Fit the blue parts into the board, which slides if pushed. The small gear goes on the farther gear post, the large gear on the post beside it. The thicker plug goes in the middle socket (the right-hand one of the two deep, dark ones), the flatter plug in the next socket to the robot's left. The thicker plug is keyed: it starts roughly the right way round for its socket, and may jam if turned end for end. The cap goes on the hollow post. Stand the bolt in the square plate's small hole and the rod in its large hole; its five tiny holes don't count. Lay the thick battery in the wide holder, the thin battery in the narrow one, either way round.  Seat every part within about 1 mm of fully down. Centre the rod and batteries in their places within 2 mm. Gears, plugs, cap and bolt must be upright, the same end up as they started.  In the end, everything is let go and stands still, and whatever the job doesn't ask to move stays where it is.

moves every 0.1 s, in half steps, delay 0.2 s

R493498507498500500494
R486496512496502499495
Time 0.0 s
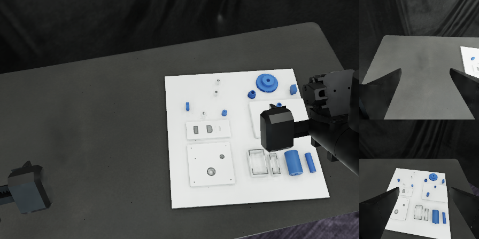C563 R549615318483562577598500521086 L428617288483564575597498524087

R469516527492504499486
R453540539488504500487
R436572554482506499475
R427588563478508498486
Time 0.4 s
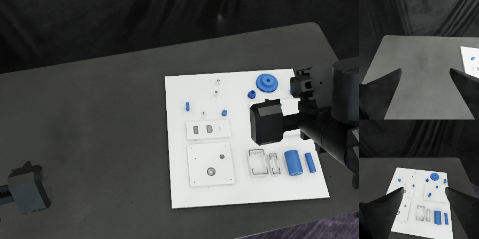C563 R543619322485566573598500520061 L428617288483564575597498524087

R420600566478508498468
R420602566478508498488
R422604566478508498489
R422604568478508498509
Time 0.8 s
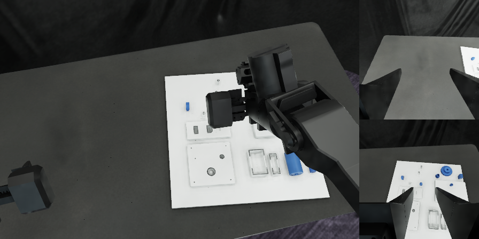C563 R528639335489577563599501515016 L428617288483564575597498524087

R422602566478508498500
R422602566478508498500
R430594557482506499500
R441586551484506497500
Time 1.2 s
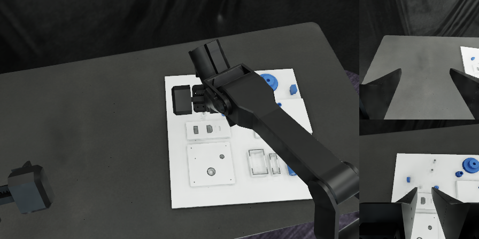C563 R512660348494586550600502509024 L428617288483564575597498524087

R462558534490504498500
R476534522494504501500
R490514511
R497502506
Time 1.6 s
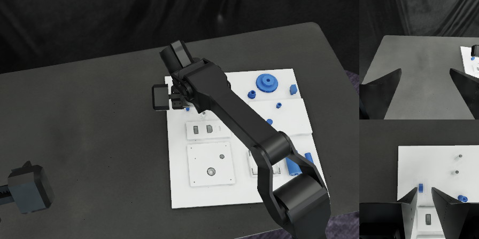C563 R504674355497590543600501506024 L428617288483564575597498524087

hold
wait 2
R500508500
R498518502500498498500
R498528502
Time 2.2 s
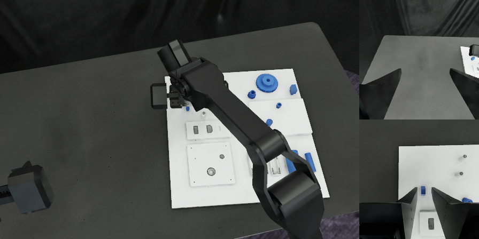C563 R503675355496591542600501506024 L428617288483564575597498524087

R500530502
R500526500
R500520500
R500510500
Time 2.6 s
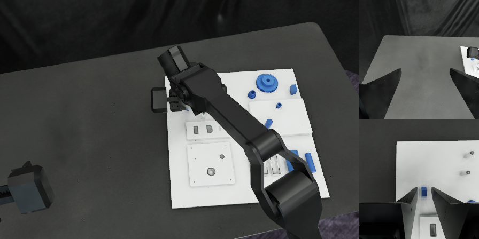C563 R503681355497591542600501506024 L428617288483564575597498524087

R500506500
R500502500500500500482
R500502498500500500482
R500502498500500500493
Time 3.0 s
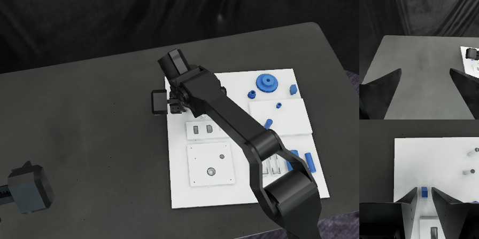C563 R503682355497591542600501506013 L428617288483564575597498524087

hold
hold
hold
R500500500500502500506
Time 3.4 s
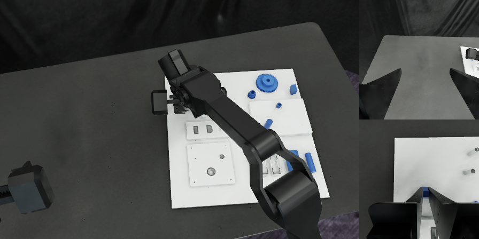C563 R503682355497591542600501506006 L428617288483564575597498524087

hold
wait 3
R502486500
R501474496
R510474475497498508500
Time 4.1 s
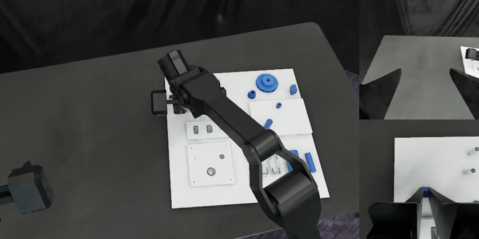C563 R503682355497591542600501506006 L428617288483564575597498524087

R516480454493498517500
R521496433488498522500
R526504419486498526500
R521510437489498520500
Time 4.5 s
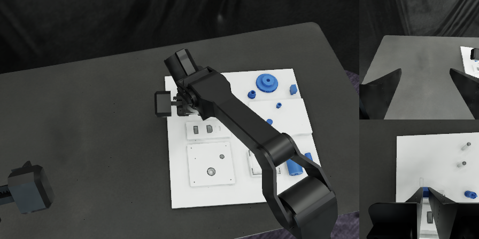C563 R506677347488592538599510507006 L428617288483564575597498524087

R513512458491498515500
R505508481497498506500
R501502494
hold
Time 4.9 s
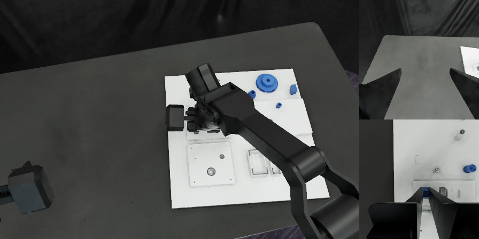C563 R509679338478592533597521506006 L428617288483564575597498524087

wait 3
R498504498
R498508498
R500510498
R502510500
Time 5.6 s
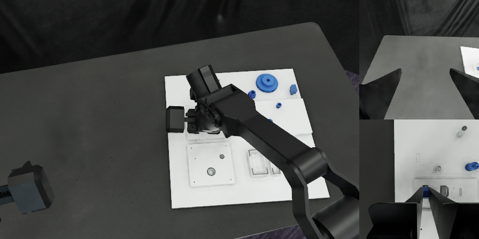C563 R508679338477592533597521507006 L428617288483564575597498524087

R502506500
R506504503
R506502503
R508504503
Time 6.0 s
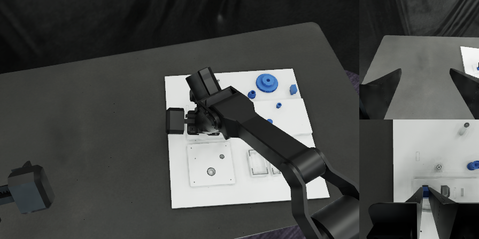C563 R509680338478592533597521507006 L428617288483564575597498524087

R502504500504502488500
R498504500510502477500
R496506497515502470500
R494508497515502470500
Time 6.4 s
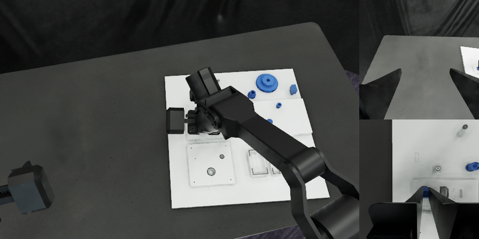C563 R509681338484592536599514508006 L428617288483564575597498524087

R496514497509502483500
R498514500503500494500
R502512498
R502506498
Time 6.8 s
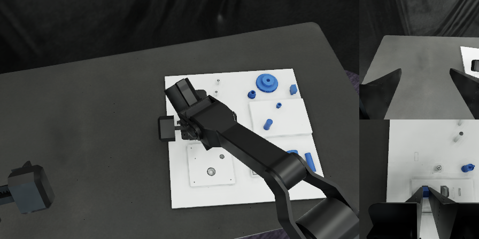C563 R508682338496590543600501508006 L428617288483564575597498524087

R502504498
R502504498
R502504498
R502504500
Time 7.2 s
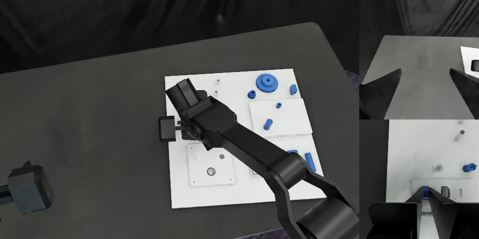C563 R508683338496590543600501508006 L428617288483564575597498524087

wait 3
R500500500500500500514
R500498500500500500511
R498480498500500500505
R500462500
R502450500
R506446501500500500500
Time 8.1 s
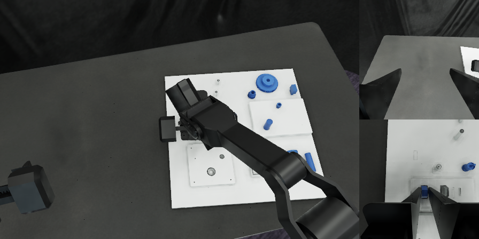C563 R509681337497591542600500508015 L428617288483564575597498524087

R536466488494500499510
R563486476488500500510
R597500463482500499518
R615500454478500498512
